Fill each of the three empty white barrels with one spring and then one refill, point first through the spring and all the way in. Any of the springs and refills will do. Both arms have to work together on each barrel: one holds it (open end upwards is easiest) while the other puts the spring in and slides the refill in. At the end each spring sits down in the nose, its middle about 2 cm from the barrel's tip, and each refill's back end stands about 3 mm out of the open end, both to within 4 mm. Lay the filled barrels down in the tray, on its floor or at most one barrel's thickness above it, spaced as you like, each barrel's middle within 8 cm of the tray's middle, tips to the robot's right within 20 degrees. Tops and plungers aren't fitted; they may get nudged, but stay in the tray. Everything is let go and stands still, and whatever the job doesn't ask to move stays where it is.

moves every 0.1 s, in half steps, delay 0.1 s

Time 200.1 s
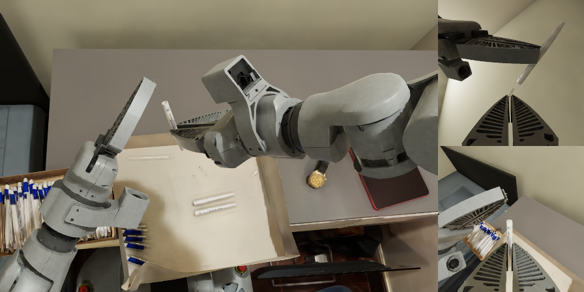C567 R505641311447580529563514576008e611567236 L494620321545459579482583553004e409628188

hold
hold
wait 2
L500504502
L502510502
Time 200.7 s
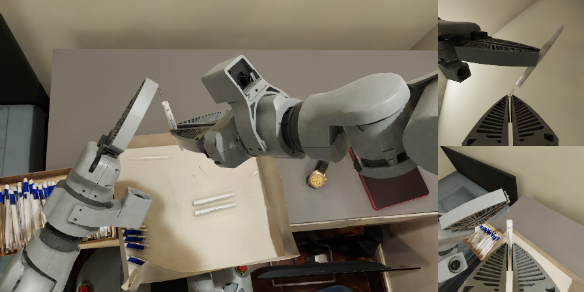C567 R505641311447580529563514576008e611567236 L494620321545459579482583553004e410629188

L504514499
L507514495
L505512495
L503508496
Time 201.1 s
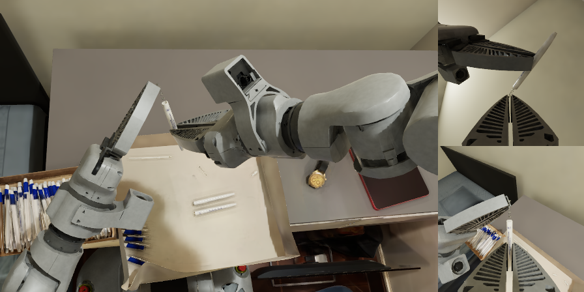C567 R505641311447580529563514576008e611567236 L495623321545459579483583553004e411630188

L502506498
L502506498
L503506496
L503506496
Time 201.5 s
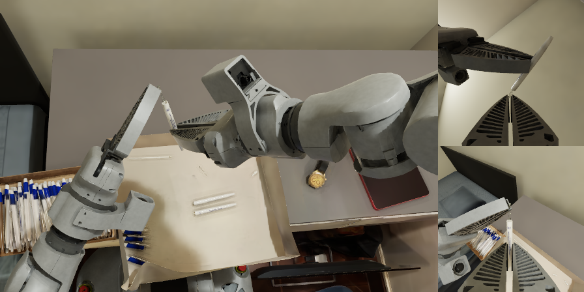C567 R505641311447580529563514576008e611567236 L495624321545459579482583553004e411630188

L503506496
L503504496
L502506498
L503506496
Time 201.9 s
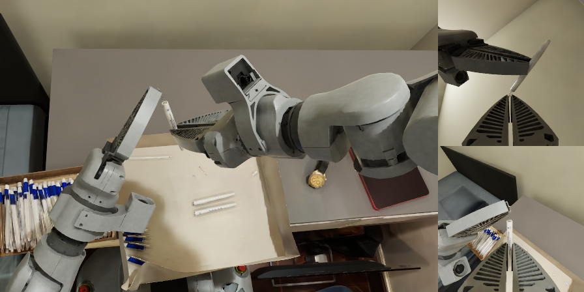C567 R505641311447580529563514576008e611567236 L496625320545459579483583553004e411631188

L505508497
L505508497
L505508497
L503508494
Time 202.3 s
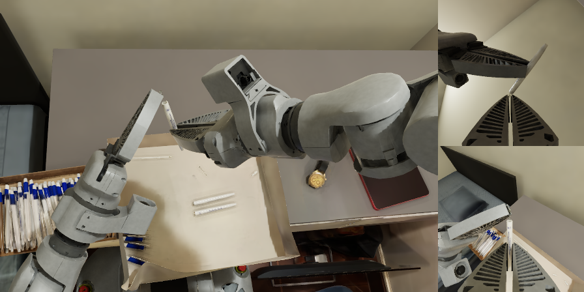C567 R505641311447580529563514576008e611567236 L496626320545459579483583553004e412632188

L503506496
hold
hold
hold
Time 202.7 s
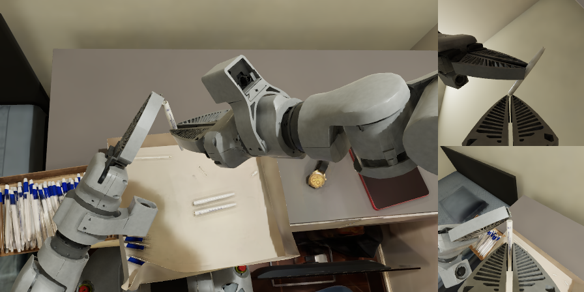C567 R505641311447580529563514576008e611567236 L497627319545459579483583553004e412632188

L500502500500500500514
L500502500500500500505
hold
hold
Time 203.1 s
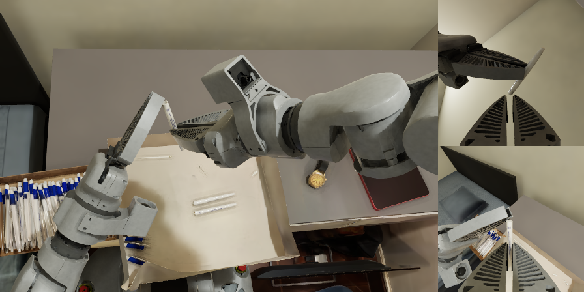C567 R505641311447580529563514576008e611567236 L497627319545459579482583553008e412632188

hold
hold
hold
hold
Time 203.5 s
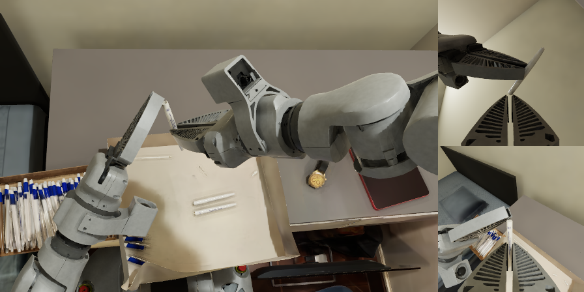C567 R505641311447580529563514576008e611567236 L497627319545459579482583553007e411632187

hold
L489508490492500497500
L481516481485498494500
L473542488477498489500
L474566496474498486500
L480568501475500488500
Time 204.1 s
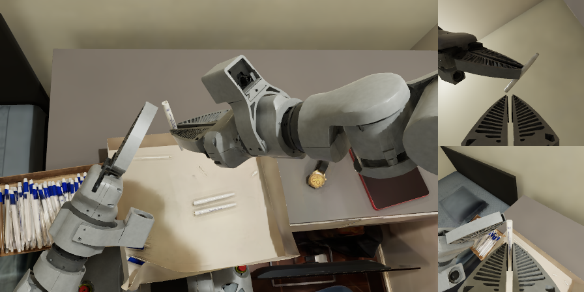C567 R505641311447580529563514576008e611567236 L493635317541467585488590541007e409632183

L485566504477500489500
L487568508476500486500
L489570508476500486500
L493568509476500486505
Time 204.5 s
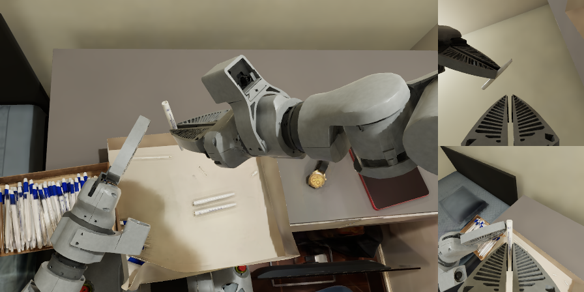C567 R505641311447580529563514576008e611567236 L491648318539477589496596526007e409633181

L492570511474500486505
L494560511475500488500
L494560511473500488500e505512491
L494566511472500484500e506514489
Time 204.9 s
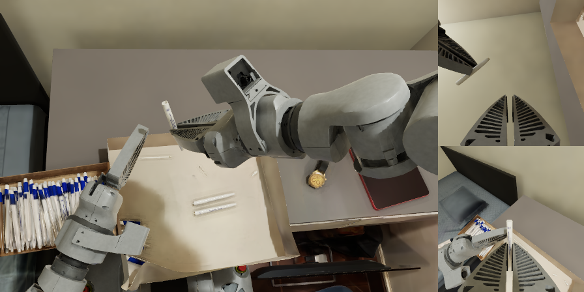C567 R505641311447580529563514576008e611567236 L489661320537490592505600509011e410634180

L499558504478500487500
L497556508476500486500
L494562513468498483500
L497540508479498489500
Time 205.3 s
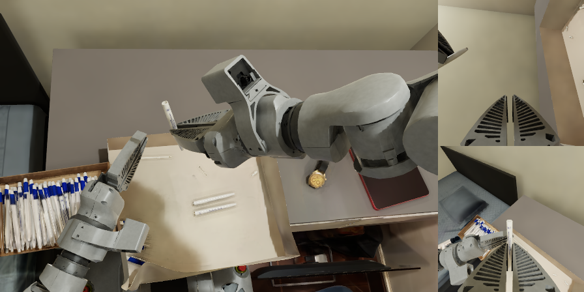C567 R505641311447580529563514576008e611567236 L489676321537505593515598489011e410635179

L499530508479500489500
L496548512470500486500
L496550514466498483500
L498546514464498483500
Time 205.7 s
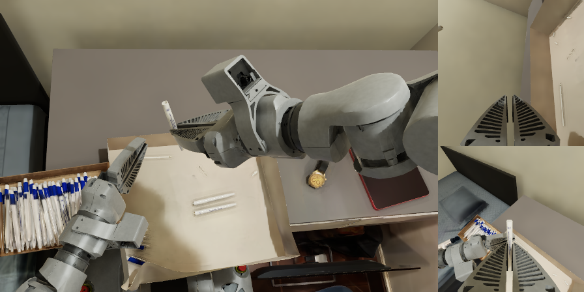C567 R505641311447580529563514576008e611567236 L488686322537520591524592470011e410635181

L498540514464496483500
L496534516466496485500
L498532514466496485500
L496528514466496485500e511500520
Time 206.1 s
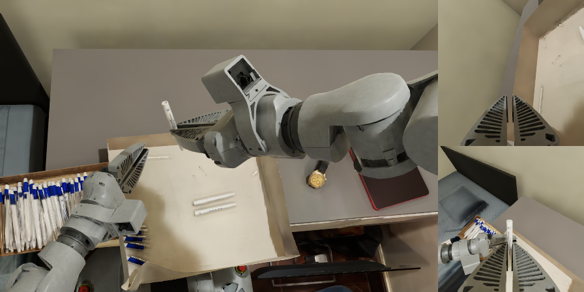C567 R505641311447580529563514576008e611567236 L488696324539539584535578448011e411634184

L498524514464494483500e513500524
L503526508464494483500
L502518512466494485500
L500512514466494485500
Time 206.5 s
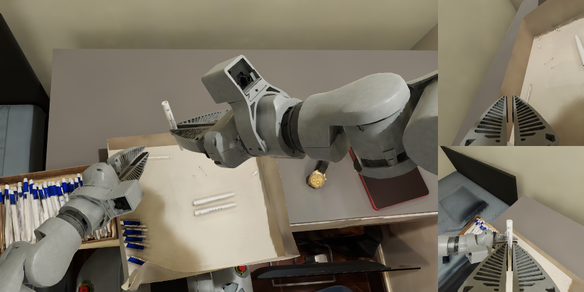C567 R505641311447580529563514576008e611567236 L488703324541556572544557431011e414633190

L502508514464494485500
L502506514466492485500
L504502515466492485500
L506504513466492483500
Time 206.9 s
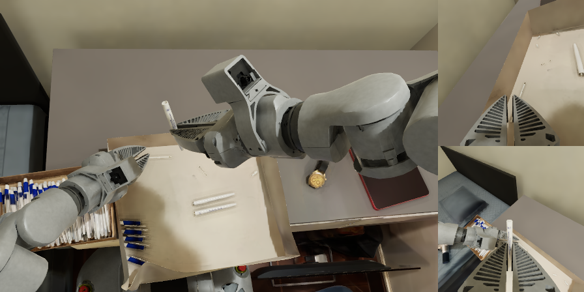C567 R505641311447580529563514576008e611567236 L489708325544569558552533421011e419629199

L508504513466490485500
L511508510464492485500
L511496510479496489500
L506494513489496494500
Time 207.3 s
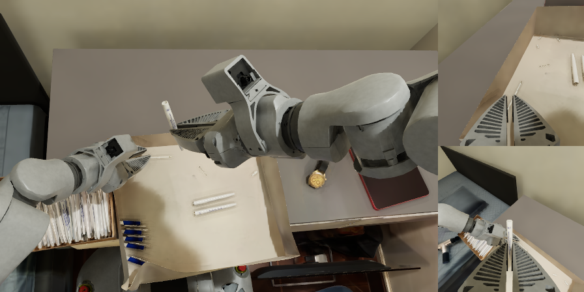C567 R505641311447580529563514576008e611567236 L489711326547576545559511420011e425624209

L508504503489496494500
L508504503489498494500
L510502503491498495500
L509496505495500495500
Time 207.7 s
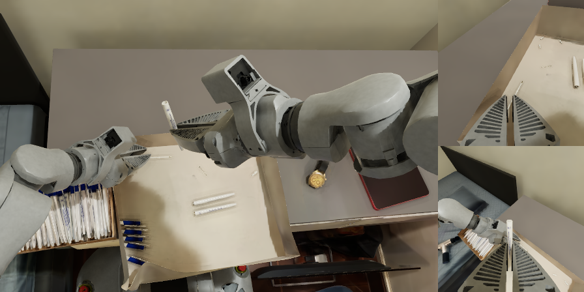C567 R505641311447580529563514576008e611567236 L489713326548578540561503421011e429621213

L510498503
L508500503499500496500
L508502501
L508498501
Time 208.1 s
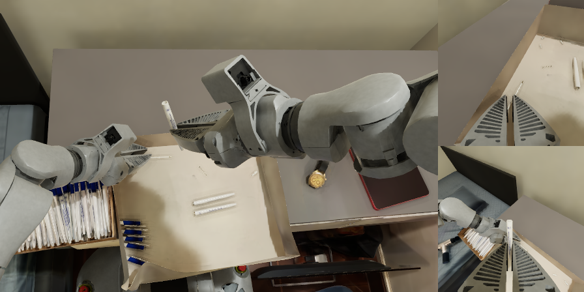C567 R505641311447580529563514576008e611567236 L490715326549578539561501421011e431620215

L508494501
L506494501
L506494501
L506494501
L506494501
L504494501
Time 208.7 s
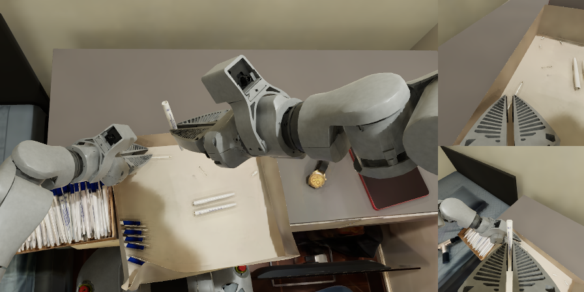C567 R505641311447580529563514576008e611567236 L490715326550578539561500421011e431620215

L502496502
L500496502
hold
hold
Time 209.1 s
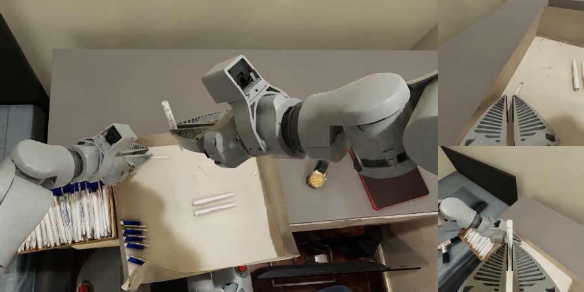C567 R505641311447580529563514576008e611567236 L491714327550578539561500421011e431620215

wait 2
L500504500
L500508502
L500510502
L500512500
L500512500
L500512498
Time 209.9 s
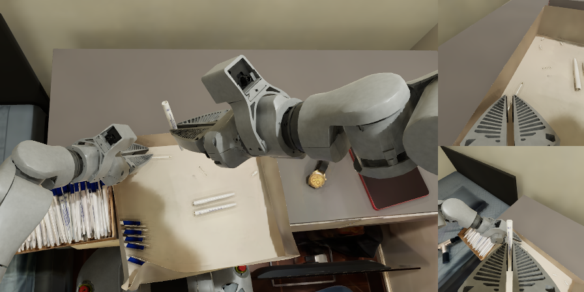C567 R505641311447580529563514576008e611567236 L490716327550577539561500421011e432620215

L500510498
L500510498
L498510498
L498510498
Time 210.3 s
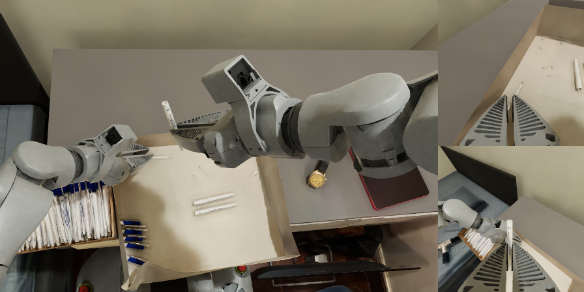C567 R505641311447580529563514576008e611567236 L491716327550577539561500421011e432621215

L498510498
L498510498
L498508500
L498506500
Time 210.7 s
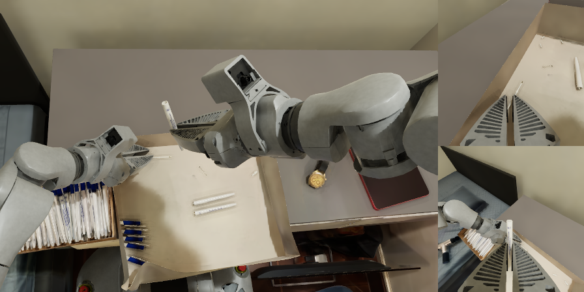C567 R505641311447580529563514576008e611567236 L491717327550577539561500421011e432621215

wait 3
L500502500
hold
L500502500
L500502500498500500495
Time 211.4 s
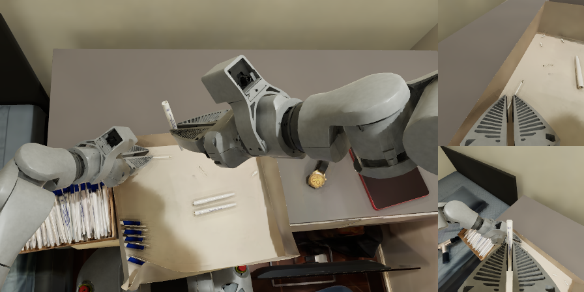C567 R505641311447580529563514576008e611567236 L490718327550578539561500421011e433621216

L500502500498500500495
L500502500498500500495
hold
hold
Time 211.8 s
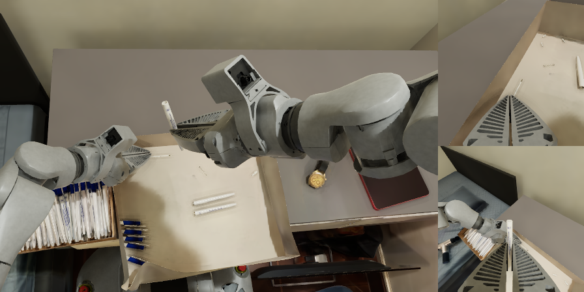C567 R505641311447580529563514576008e611567236 L490718327550578538561500421000e433620216

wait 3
L500498498
L500492500
L501476496504502503500
L499462494507504505500
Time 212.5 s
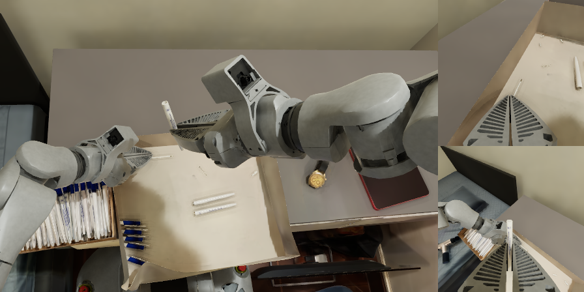C567 R505641311447580529563514576008e611567236 L492716326550578537560500420000e432621215

L501450480512506512500
L505442468516508518500
L508436457519512523500
L507432454520514527500
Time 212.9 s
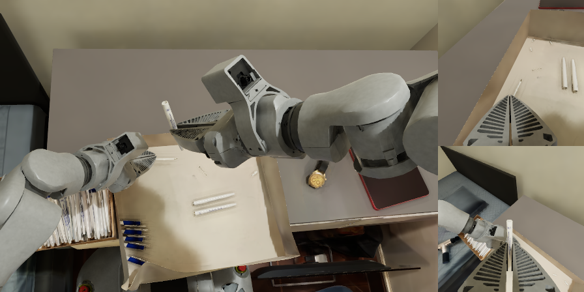C567 R505641311447580529563514576008e611567236 L494705320544579542553515417000e424621210

L504436458520518527500
L503434468520520527500
L497430479522520527500
L494428487523522526500
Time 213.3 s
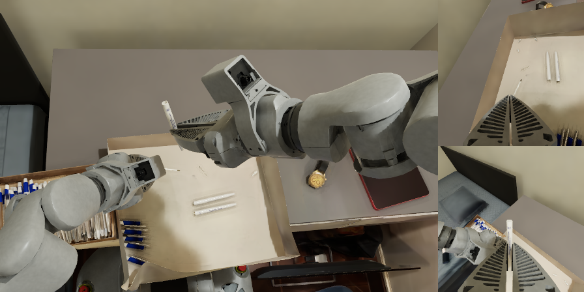C567 R505641311447580529563514576008e611567236 L496694312534581548536535414000e417617206

L489428494521524525500
L488428500519524523500
L486422510521526521500e478454497
L484424514521528521500
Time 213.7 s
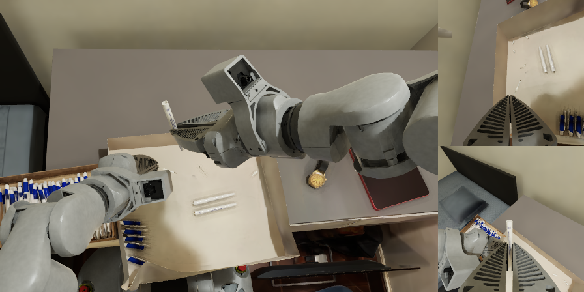C567 R505641311447580529563514576008e611567236 L495682311530580552514551415000e413609206

L484428514519530521500
L481424517519530521500
L478420523519530519500
L478420525518532517500
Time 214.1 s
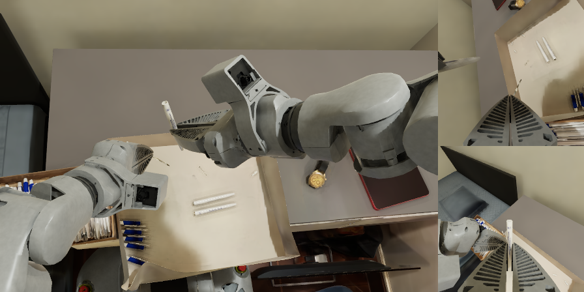C567 R505641311447580529563514576008e611567236 L492669313530578555488561421000e409600204

L476420529518532517500
L473420530518532515500
L475416531516534512500
L477410533516534512500
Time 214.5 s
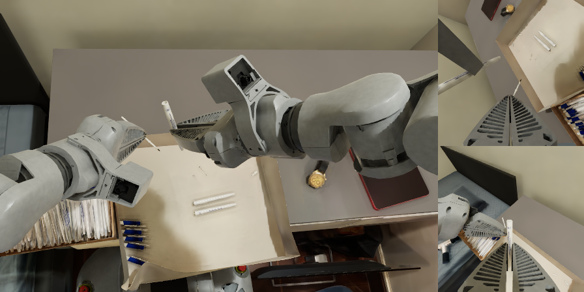C567 R505641311447580529563514576008e611567236 L488655318536575556464566434000e406591202

L484404530517534509500
L488400529517536507500
L495396523518536505500
L503388519518536503500
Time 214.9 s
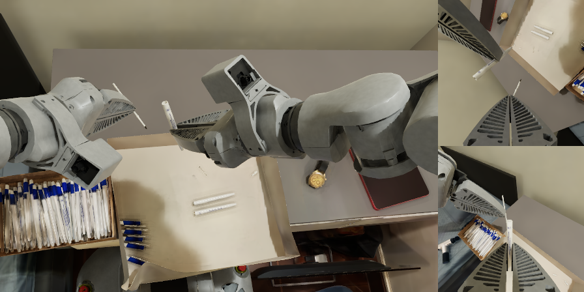C567 R505641311447580529563514576008e611567236 L485638323544572554445569453000e407584203

L515384510518538499500
L524378503519538497500
L537394495517532496500
L546410490515526496500
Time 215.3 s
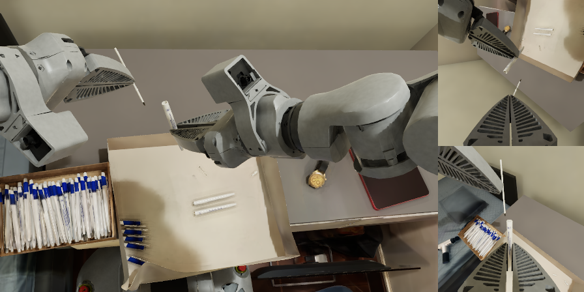C567 R505641311447580529563514576008e611567236 L488619324557566549437573475000e410577207

L536448491510516497500
L525472496507510497500
L518488499504506499500
L516490500504504499500
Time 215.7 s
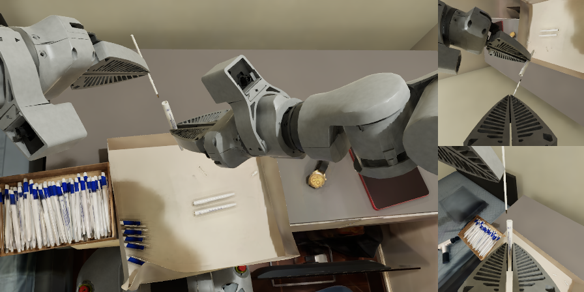C567 R505641311447580529563514576008e611567236 L493614323561564547435574483000e413575209

L512488500
L508490499
L504492499
L504492499
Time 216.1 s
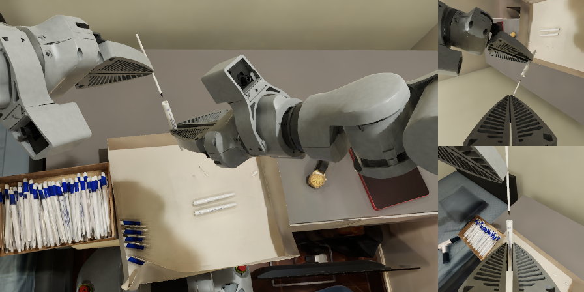C567 R505641311447580529563514576008e611567236 L494613323561563547435575484000e413575210

L504492499
L502490498
L502494500
hold
hold
